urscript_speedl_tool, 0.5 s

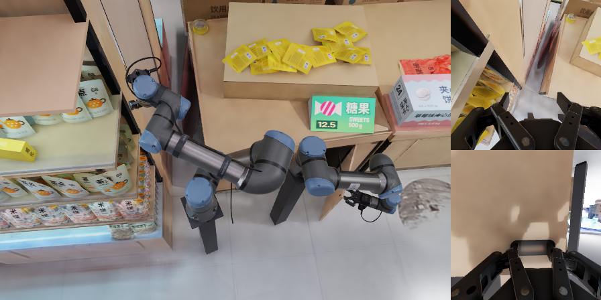R 738 1994 729, -93 6 37, -37 0 -93, 50. L -316 1122 797, -19 88 42, 91 0 42, 87. Camera 2463, 0 89 46, 100 0 0

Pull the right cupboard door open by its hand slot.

speedl(in_tool([0.001, 0.000, -0.011, -0.03, 0.01, 0.00]), a=5) # right
rq_move(93) # right
speedl(in_tool([0.000, 0.000, 0.000, 0.00, 0.00, 0.00]), a=5) # left
rq_move(0) # left
